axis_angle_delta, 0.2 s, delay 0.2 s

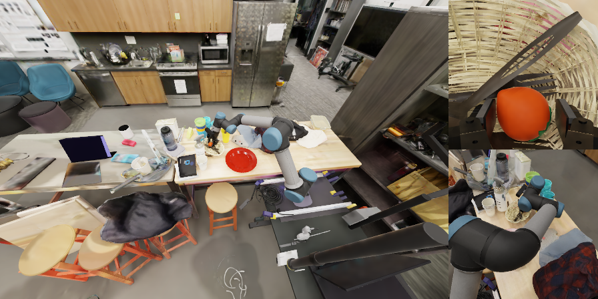R 628 -471 41, 34 9 -94, 52 -85 11, 48. Camera 662 436 980, -11 -65 -75, -99 16 0

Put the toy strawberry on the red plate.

position: 0.0 0.0 -0.1; rotation: -0.58 -0.64 -0.50 0.1; gripper: 0.8
